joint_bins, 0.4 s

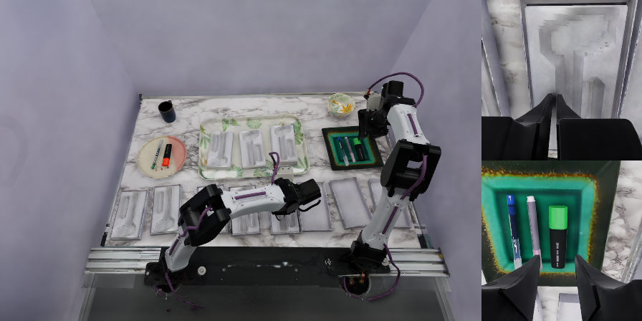R joints -16 119 103 -52 -7 -16, 446 -423 98, 40 1 -92, 2 -100 0, 39. L joints -69 118 89 -52 -28 -66, 198 -60 40, 48 3 -88, -1 -100 -4, 6. Camera -151 58 962, 51 1 -86, -4 -100 -3

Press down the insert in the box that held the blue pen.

138 119 116 137 139 143 120 128 117 152 113 127 129 24
